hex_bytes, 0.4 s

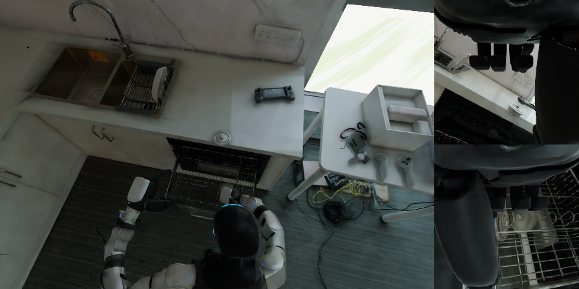R 85 1244 241, 35 93 8, 91 -32 -24, 95, tips -7 -54 199, -6 -169 207, 2 -81 117, 27 -85 123, 49 -87 125. L -192 858 237, 84 37 40, 14 56 -81, 105, tips -30 -38 209, -28 -161 211, -24 -74 121, -47 -80 116, -69 -87 113. Camera 996, -1 90 43, 100 1 0

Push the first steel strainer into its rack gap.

8317317B980080080000B800800800800800800800800800800800800800800800800800800800800800000800800800800800800800800800800800800800800800
